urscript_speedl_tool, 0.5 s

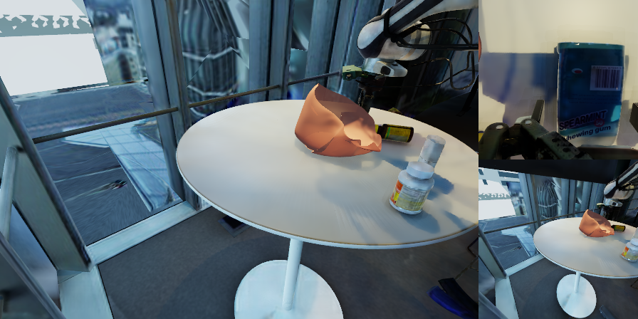R 431 311 815, -8 100 4, 38 0 93, 87. Camera 328, -1 50 87, 100 3 0

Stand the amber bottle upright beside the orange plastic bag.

speedl(in_tool([-0.001, -0.001, -0.023, 0.00, 0.00, 0.00]), a=5)
rq_move(4)
